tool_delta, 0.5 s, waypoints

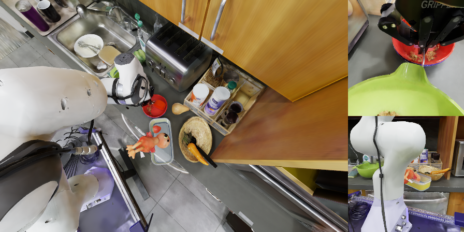R -126 752 309, 12 99 -6, -47 0 -88, 3. Camera 806, 1 96 29, 100 -1 0

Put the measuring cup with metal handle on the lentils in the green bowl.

R493504388504503472497
